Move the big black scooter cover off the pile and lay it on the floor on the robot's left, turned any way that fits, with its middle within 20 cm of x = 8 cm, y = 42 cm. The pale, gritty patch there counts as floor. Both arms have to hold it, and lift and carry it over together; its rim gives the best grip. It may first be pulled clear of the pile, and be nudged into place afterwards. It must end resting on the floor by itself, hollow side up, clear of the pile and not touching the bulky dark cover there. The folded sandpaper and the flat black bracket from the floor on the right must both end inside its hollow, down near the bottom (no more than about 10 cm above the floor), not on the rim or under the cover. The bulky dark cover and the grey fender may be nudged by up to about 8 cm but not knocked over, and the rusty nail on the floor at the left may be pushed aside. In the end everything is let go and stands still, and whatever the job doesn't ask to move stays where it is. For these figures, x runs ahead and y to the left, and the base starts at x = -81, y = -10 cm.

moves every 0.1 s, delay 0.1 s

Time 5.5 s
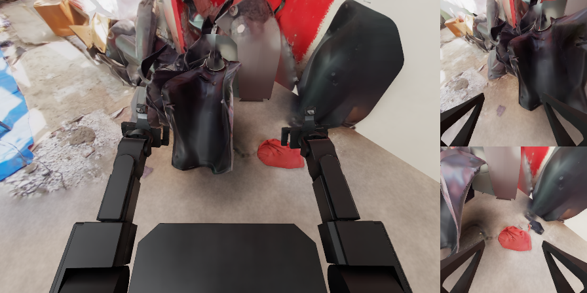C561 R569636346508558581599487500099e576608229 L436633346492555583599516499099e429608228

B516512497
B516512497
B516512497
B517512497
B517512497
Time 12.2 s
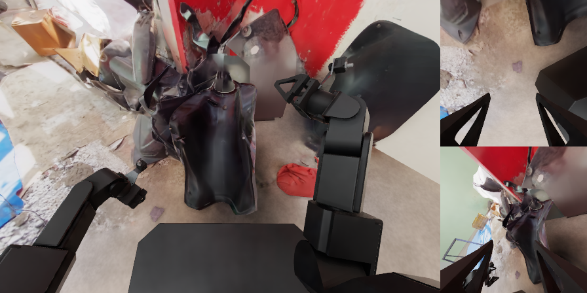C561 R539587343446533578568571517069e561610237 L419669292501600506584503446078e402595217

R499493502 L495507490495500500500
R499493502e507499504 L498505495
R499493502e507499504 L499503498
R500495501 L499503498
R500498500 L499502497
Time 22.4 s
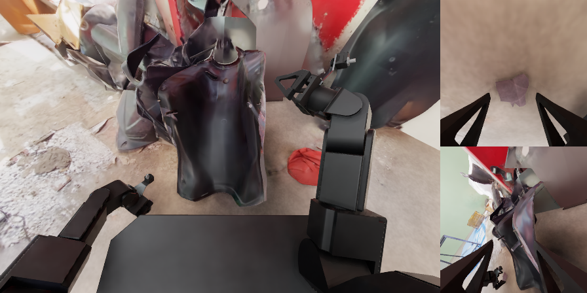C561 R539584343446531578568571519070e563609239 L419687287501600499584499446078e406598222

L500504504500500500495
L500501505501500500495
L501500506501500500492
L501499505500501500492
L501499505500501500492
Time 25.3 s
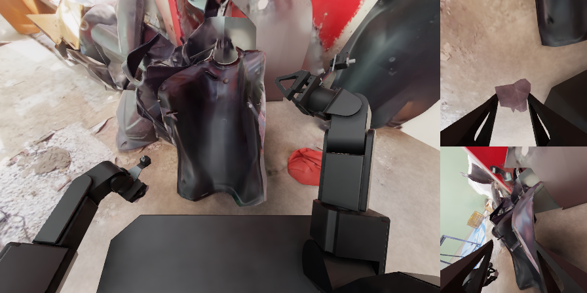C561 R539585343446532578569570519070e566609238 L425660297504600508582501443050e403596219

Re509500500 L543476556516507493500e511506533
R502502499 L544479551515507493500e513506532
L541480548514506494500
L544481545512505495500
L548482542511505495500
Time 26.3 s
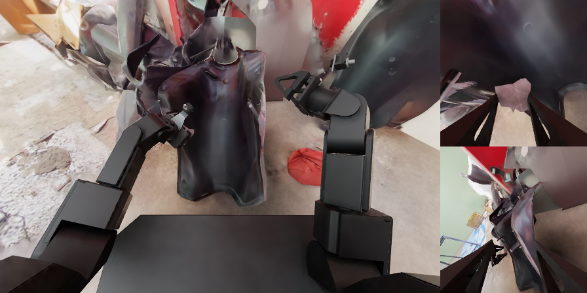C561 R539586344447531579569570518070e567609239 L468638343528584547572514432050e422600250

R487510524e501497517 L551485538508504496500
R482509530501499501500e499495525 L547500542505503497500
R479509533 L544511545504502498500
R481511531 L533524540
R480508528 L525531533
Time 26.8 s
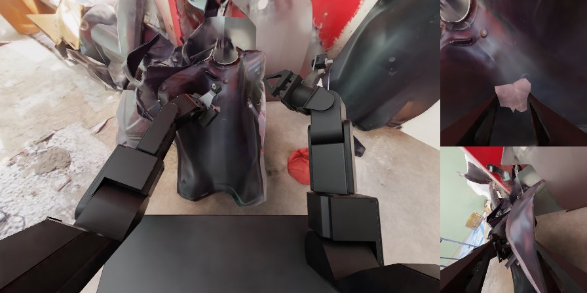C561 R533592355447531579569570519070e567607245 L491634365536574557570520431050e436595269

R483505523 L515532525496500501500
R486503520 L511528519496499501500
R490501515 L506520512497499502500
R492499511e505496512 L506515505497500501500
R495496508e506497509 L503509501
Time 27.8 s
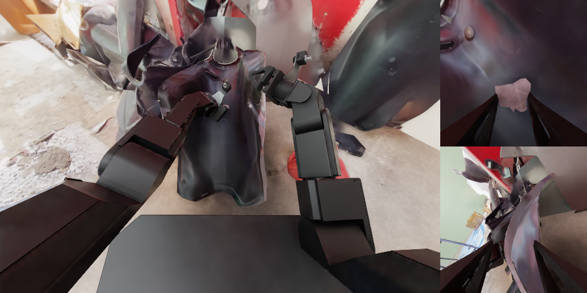C561 R526595363446530578568571520070e565605252 L498645377535576555570518431050e447585286

R500499502 L502499501
hold
hold
hold
R500501500500500500460 L500500500500500500516
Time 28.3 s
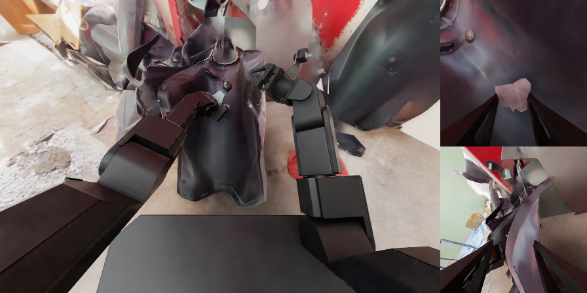C561 R526594363446530578568571520070e565605253 L499645377535576555570518431050e447585286

R500501500500500500460 L500501500500500500516
R500501500500500500460 L500500500500500500512
R500501500500500500464
R501501500500500500478
R502502501500501500479
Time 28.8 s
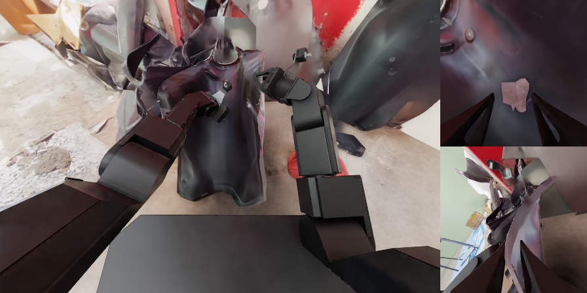C561 R525594363445530578568570521022e565605254 L499645377535576555570518431064e447585286

R502502500500501500479
R502502500500500501479
R502502500
R503503500
R503503501 L498497497
R503503501 L496493494
R503503500 L492479488
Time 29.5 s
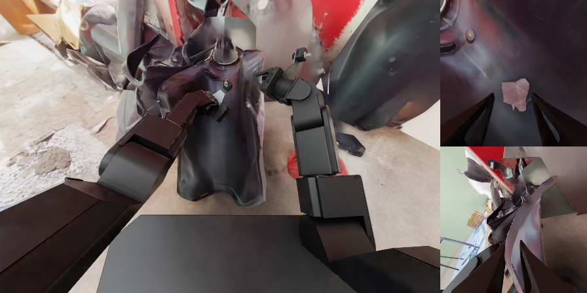C561 R525593363444530578568570522022e565605254 L499643377534576555569519430064e446585284

R503503500 L484477479
R503503501 L477463472502499497500
R502502501 L476450469503499496500
R504503498 L469445469504497489505
R505504496499500502490e509501496 L463449468503494482505
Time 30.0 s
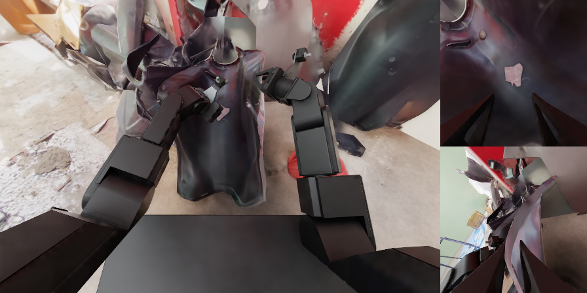C561 R525593363444529578567571522021e566605253 L491629365536577553570515431065e437595270

R511505495500500504490e513501493 L453465469501491478500
R515507494501499504490 L451477470499489474500
R518509494501498506490 L450484472498488473500
R521510496500498508490 L450485473498489473500
R523513497500498508482 L450486474497489473500
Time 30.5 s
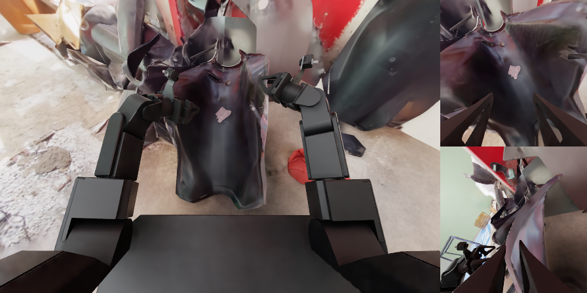C561 R530595361439523576559577525019e571605251 L472612351558556559579479442068e427603249

R523514498500498508483 L449488475497488474500
R521517497499499507487 L455494485497488473500
R518517498498499506487 L459501494496489473500
R512514498498499504488 L467514518495489472500
R508512498 L473526536494489472500
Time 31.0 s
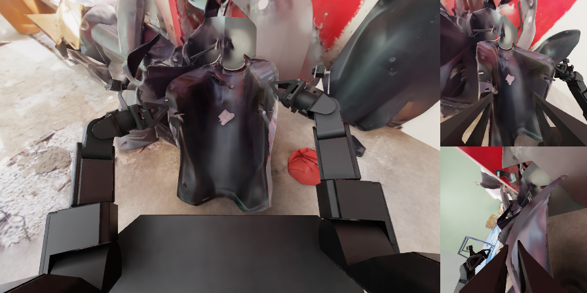C561 R539599361434513574548583528014e575605249 L452606344568526569567439457068e425606236

R503508498 L483529543494491475500
R502507498 L490526541495493479500
R499505497 L493523526495495485500
R496503497498501498490 L494520516495496490500
R496503497 L497510506498498494500
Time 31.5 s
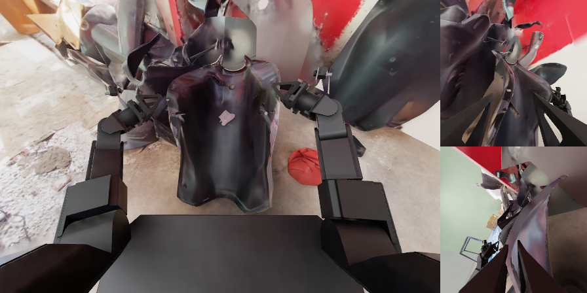C561 R540600361434513574547584527014e576604249 L445615360564509576548418469068e427603249

R495502496 L499507502499499497500
R494503496 L499501502
R494503496 L499500502
R494503497
R494503496
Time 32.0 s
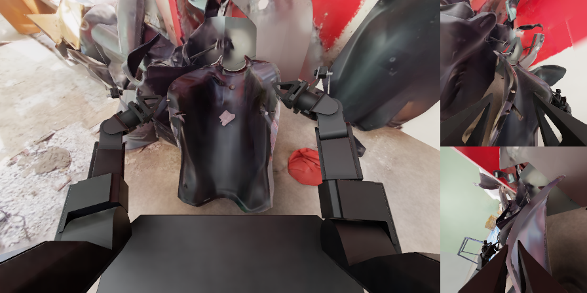C561 R540600361435515574548583526014e576605249 L445616361564508576546417470068e427603250

R494503497
R496503498
R497503498
R497503498
R498503499
R499503499
R499503499
R499503499
R499503499
R499502499
R499502499
R499502499
R499502499
R499502500
R499502500
R500502500 L502502501
R500502500 L504502503
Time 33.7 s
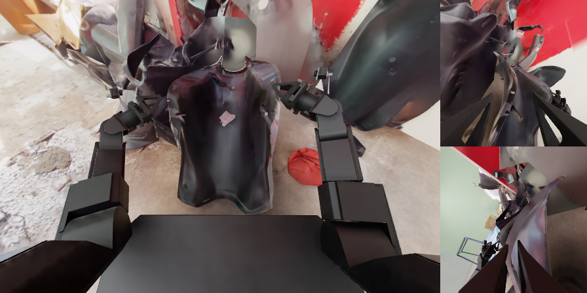C561 R540600361435515575549583526014e576605248 L444616362563507577546416470068e428603251

L510504508498500499500
L515505511
L521506517498500500500
L525508521
L524507520
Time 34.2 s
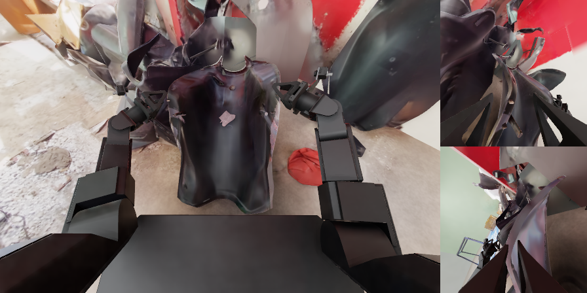C561 R540600361435515575549583526014e576605248 L449616367562506578544415472068e430602255

L519507516
L512508509
L508509505
L506508501498501501460
L505506500499501501460
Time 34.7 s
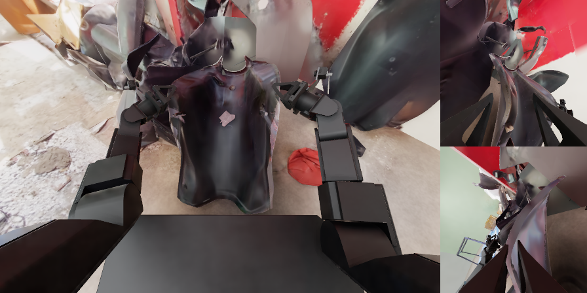C561 R540600361435515574549583526014e576605248 L455617374562506578543414472062e432599262

L504504499499501501460
L503503499499501502464
R500497502 L504501499500502502476
R500497502 L504501499500502502477
R499497502 L504502499500501502477
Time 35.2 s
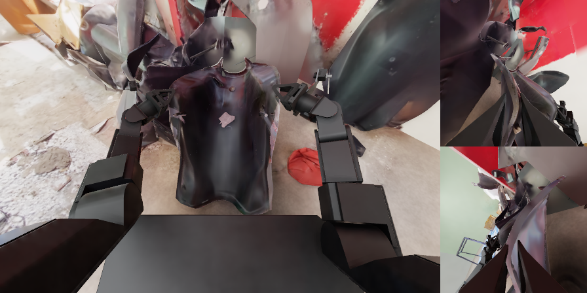C561 R540601360435515575549583525014e576605247 L455618374561506579543414473024e432599262

R499497502 L504502499
R499497502 L504503499
R499497502 L503503499
R499497502 L503503499
R499497502 L503503499
R499497502 L503503499
R499497502 L503504498
R499497502 L503503499
R499497502 L503504499
R499497502 L503503499
R499497502 L503504498
R499497502 L503504499
R499497502 L503504499
R499496502 L503502498499501499490
R498496502 L503499498499501498490
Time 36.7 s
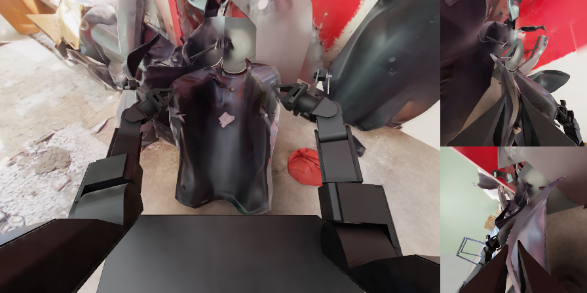C561 R540601360435516575549583525013e576605247 L455618374562507578544415472023e432599262

R498495502500499502490 L503495498498501498490
R498494502 L502492497498501498490
R498491503500498504490 L502484497499500498490
R496488503500498505490 L501480496499499498490
R495483504501498505490 L500469497500499500490
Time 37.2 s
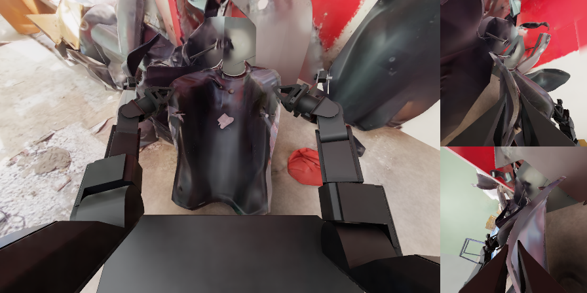C561 R541603360434516574546586522013e576605247 L455616373563512576544413477022e433600261

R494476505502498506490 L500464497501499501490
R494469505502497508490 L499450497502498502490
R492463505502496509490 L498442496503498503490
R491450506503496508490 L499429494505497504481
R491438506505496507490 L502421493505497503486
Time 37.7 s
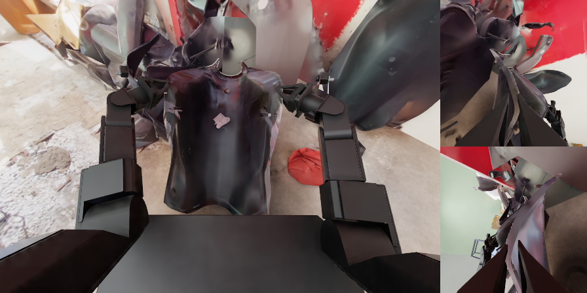C561 R542601360431516571537592515016e576605249 L454604370561522576548413487014e436602257

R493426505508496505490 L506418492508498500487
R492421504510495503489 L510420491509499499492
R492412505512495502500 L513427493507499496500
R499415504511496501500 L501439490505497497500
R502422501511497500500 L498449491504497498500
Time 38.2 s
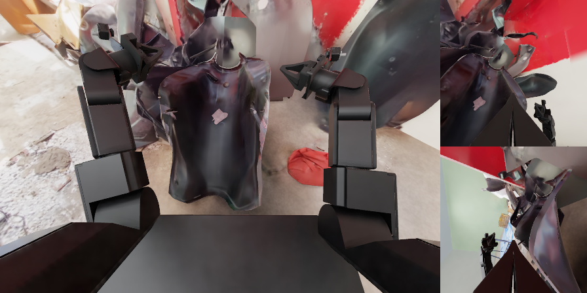C561 R540580361426512566529595515000e575602255 L457572367559519578547413486000e441601261

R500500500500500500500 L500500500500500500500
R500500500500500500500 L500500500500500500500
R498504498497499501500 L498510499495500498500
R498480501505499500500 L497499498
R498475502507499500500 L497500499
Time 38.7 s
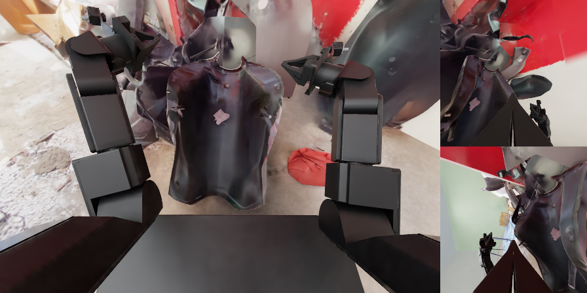C561 R541579360425515565528596509000e576601257 L458565366559518579546412486000e442600264

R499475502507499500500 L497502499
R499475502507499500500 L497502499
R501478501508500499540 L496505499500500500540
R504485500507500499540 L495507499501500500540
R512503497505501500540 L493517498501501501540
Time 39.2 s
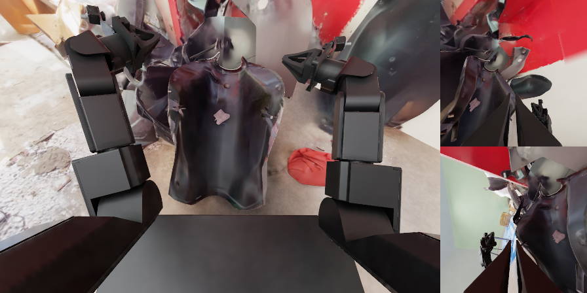C561 R540576360425513565528595514018e576601257 L458564366559517579546413484018e442600264

R521516495504502500540 L490528496500502500540
R535534492502504499528 L484544495498503500529
R542549489501505499515 L479551495498504501516
R547555488502506499500 L477557494498505501500
R549556488503506499500 L477560494498505501500
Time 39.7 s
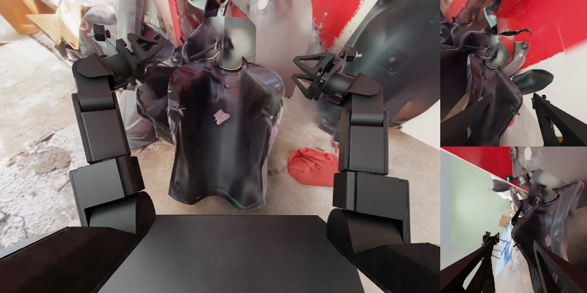C561 R550583357426506567531592526069e580603251 L456576363565514574547415475069e438602258

R540555489503506499500 L478560494498504501500
R531553490502506499500 L479557494498504500500
R503535494500504500500 L481547495497503500500
R485519498499503500500 L482541496497502500500
R480503499 L486527497
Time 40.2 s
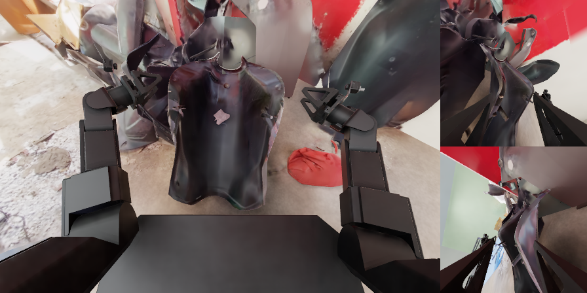C561 R562603354432504574536589529069e583604242 L450597360572514568547418468069e430603252

R480498498 L489522498497500499500
R491499497 L492512498
R497500497 L492507498
R498501497 L493504499
R498501497 L493504499
